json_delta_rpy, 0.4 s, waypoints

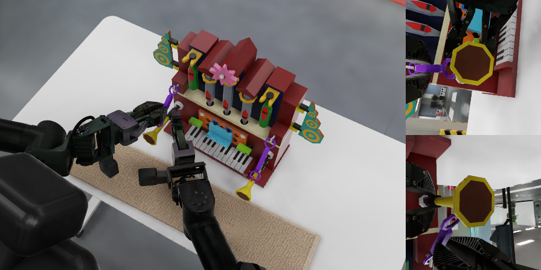R 553 92 104, 73 68 -7, 11 -1 99, 18. L 524 105 171, 91 -26 -33, 20 96 -20, 12. Camera 5 -327 1204, 42 25 -87, 51 -86 0

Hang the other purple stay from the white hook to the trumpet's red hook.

{"right": {"position": {"x": -0.2, "y": -0.1, "z": -3.7}, "rotation": {"roll": -0.3, "pitch": -4.8, "yaw": 0.0}, "grip": 0.06}, "left": {"position": {"x": 2.7, "y": -0.5, "z": -6.6}, "rotation": {"roll": -0.1, "pitch": -5.3, "yaw": 0.0}, "grip": 0.00}}
